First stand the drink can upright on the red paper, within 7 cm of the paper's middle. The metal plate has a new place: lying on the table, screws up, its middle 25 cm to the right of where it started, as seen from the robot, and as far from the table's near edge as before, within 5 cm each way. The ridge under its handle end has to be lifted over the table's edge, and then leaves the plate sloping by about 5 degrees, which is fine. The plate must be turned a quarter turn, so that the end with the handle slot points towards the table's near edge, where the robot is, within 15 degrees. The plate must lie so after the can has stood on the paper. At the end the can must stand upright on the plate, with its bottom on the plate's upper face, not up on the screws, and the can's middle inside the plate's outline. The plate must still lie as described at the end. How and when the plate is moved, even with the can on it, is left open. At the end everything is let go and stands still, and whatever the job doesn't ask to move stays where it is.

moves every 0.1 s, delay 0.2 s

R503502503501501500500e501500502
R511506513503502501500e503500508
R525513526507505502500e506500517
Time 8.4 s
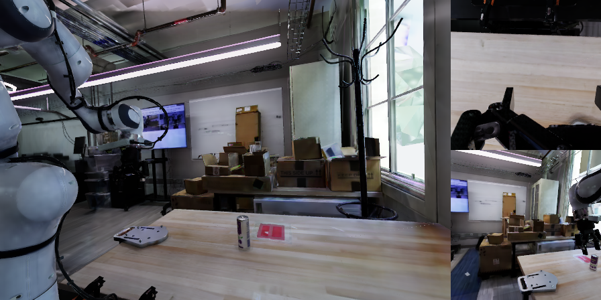C503 R408550426504595468403511521087e397443336

R544521541511509502500e511501528
R564529553515512502500e517502539
R583535559517514502500e524505547
R601539559519515500500e531508552
R616541554520517498500e538511553
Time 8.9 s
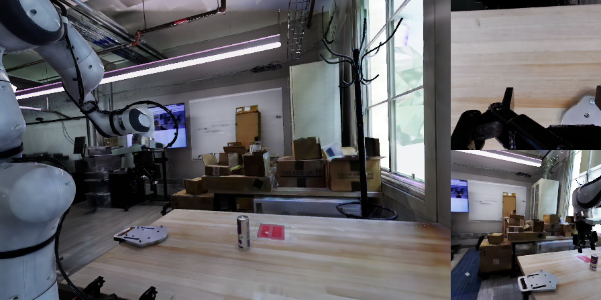C503 R420556437501598480405507532087e400443341

R628542545520518495500e544515552
R593530530513512496500e533513538
R596529521513512495500e536515534
R601527514514513493500e539517529
R613527506516514490500e543520526
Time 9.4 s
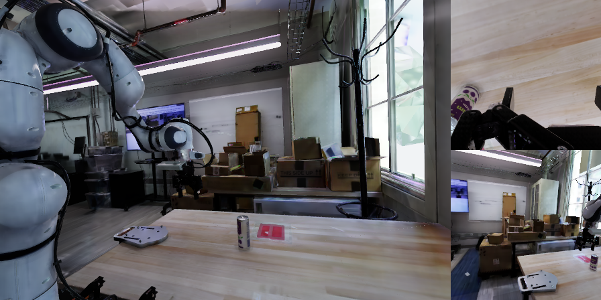C503 R461570452503600504415500552087e412447357

R615528494514514489500e545521523
R604527486512512490500e543521519
R583522486509509491500e536519514
R556514491506506494500e525514510
R531506499504502496500e514509506
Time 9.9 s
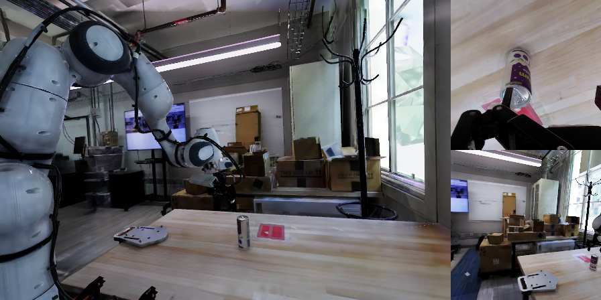C503 R500580450517597519426499567087e425452365

R514500504502500498500
R506498505
R503497504
R503498503
R502499503
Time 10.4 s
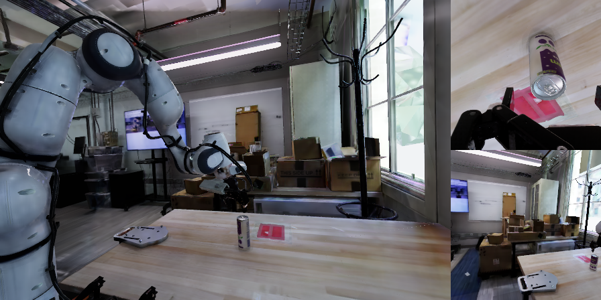C503 R510583449521595522429500571087e430455367

R502499502
R501500502
hold
hold
hold
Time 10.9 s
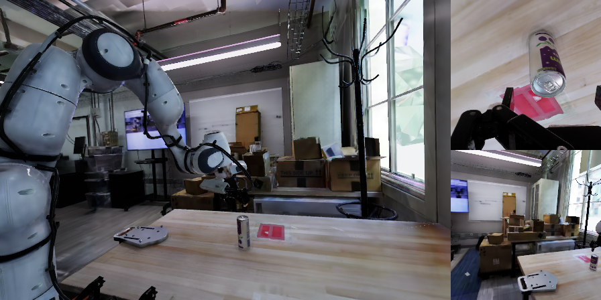C503 R510582449522595522429500570087e430455367

hold
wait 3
R503509503
R505519506
R507529508
R509534509
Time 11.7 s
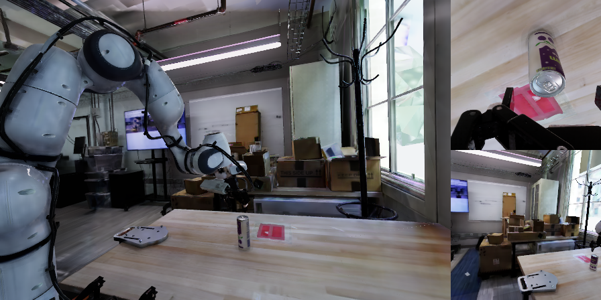C503 R510583450522595523428500570087e431456368

R508528508
R508524508
R508520507
R507517507
R506514506
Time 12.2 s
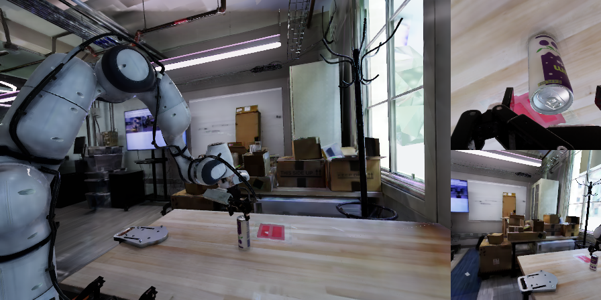C503 R512593452521595523428500570087e436462373

R505512505
R504511504
R504510503
R504509503
R504509503
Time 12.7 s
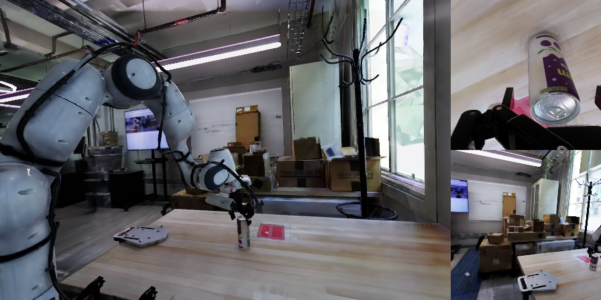C503 R514598454521595523428500570087e439465376

R503507503
R502505502
R502502501
hold
hold
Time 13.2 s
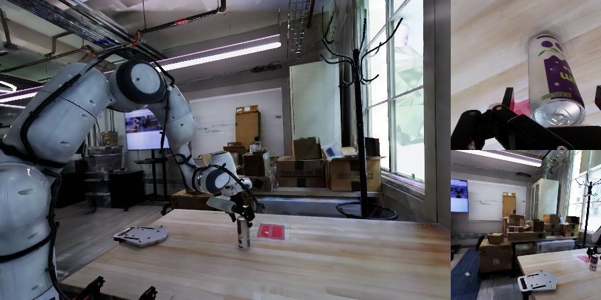C503 R515601454521595523428500570087e440467378

hold
hold
hold
R500500499500500500460
R500500499500500500460
R500500499500500500460
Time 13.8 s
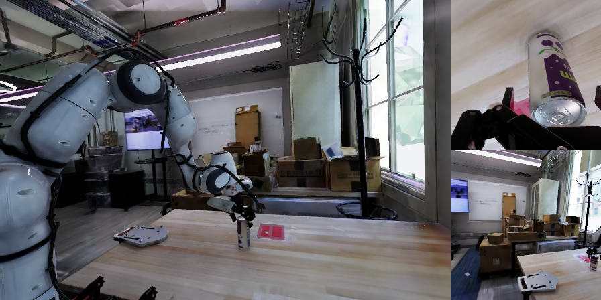C503 R515601455522595523428500570086e441468378

R499500499500500500460
R499500499500500500460
R499500499500500500460
R499500499500500500460
R499500499500500500460
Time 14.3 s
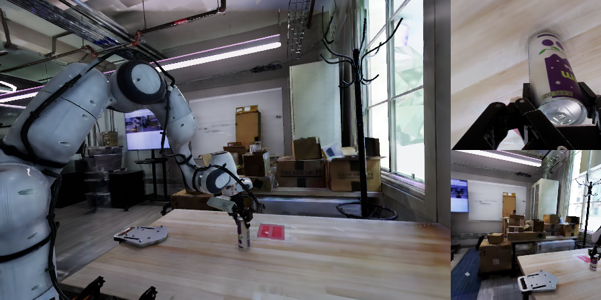C503 R515601455522595523428500570054e441467378

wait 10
R503488502
R506475505
R517469512
R527463519500501500490
R536467526
R541473531
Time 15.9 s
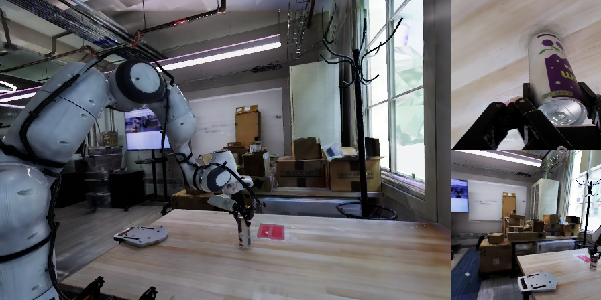C503 R517598456522595523429499570054e441467377

R544483534
R546492537499501501490
R547499538
R548502540
R549505540
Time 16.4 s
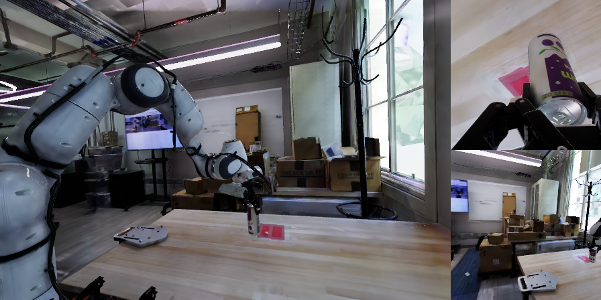C503 R529590463522595523430500571054e444471379

R548505540
R537504533500500500490
R532506530
R527507527
R524507525
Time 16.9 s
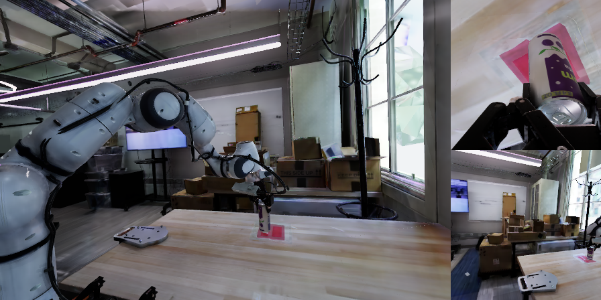C503 R543593473523595522431500573054e451484385

R522506523
R517506519
R512506516
R508506514
R506505513
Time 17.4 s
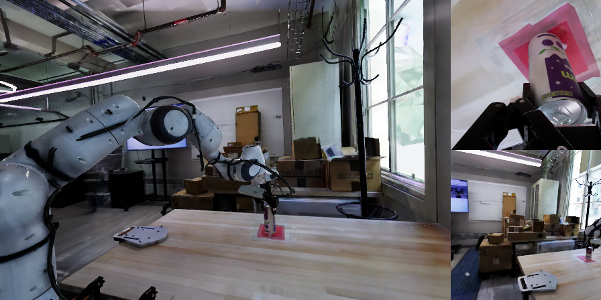C503 R550597478523595522432500573054e455493388

R504503512
R504502511
R502502510
R501503509
R500503508
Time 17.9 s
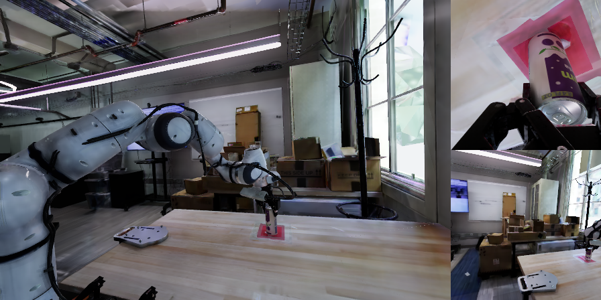C503 R552600479523595522432500573054e456498389

R500503508
R499503507
R499503507
R499503506
R498503506
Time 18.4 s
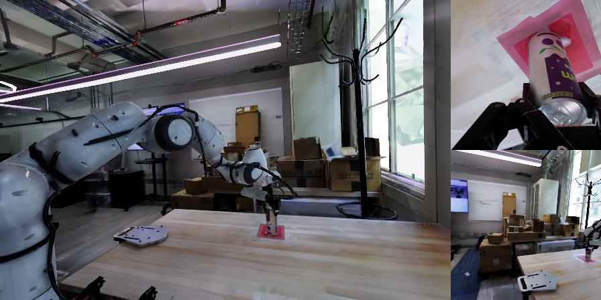C503 R552600480523595522432500573054e456499389

R498503504
R497503503
R497503501
R497503500
R497503500
